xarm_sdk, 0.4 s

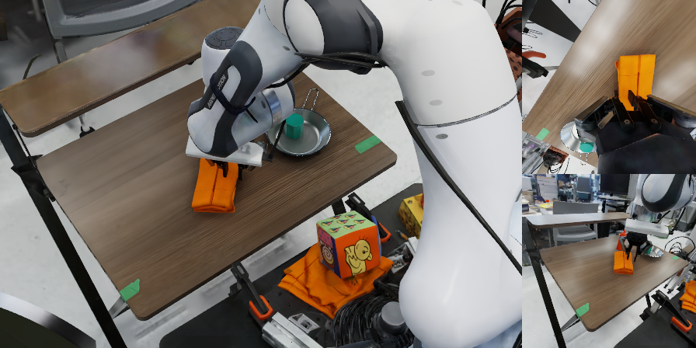R 563 21 36, 0 -1 -100, 68 73 0, 27. Camera -183 439 1089, 53 -34 -78, -55 -84 0
arm.set_servo_cartesian([562.8, 20.9, 36.3, -179.9, 0.3, 137.1])
arm.set_gripper_position(256)

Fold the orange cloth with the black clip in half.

arm.set_servo_cartesian([559.0, 16.7, 102.1, -179.9, 0.0, 136.6])
arm.set_gripper_position(366)
